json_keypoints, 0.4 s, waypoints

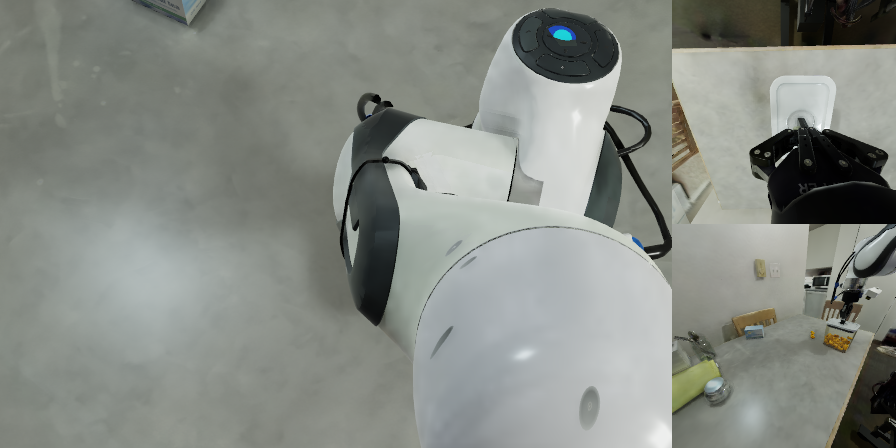R 475 -177 169, -1 0 -100, 3 100 0, 0. Camera 146 17 1014, 41 -6 -91, -14 -99 0
{"arm": {"points": [476.1, -176.9, 289.4, 474.3, -186.7, 169.4, 475.0, -166.6, 169.4]}}

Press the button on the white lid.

{"arm": {"points": [475.4, -176.1, 366.9, 474.9, -206.1, 246.9, 476.2, -146.0, 246.9]}}
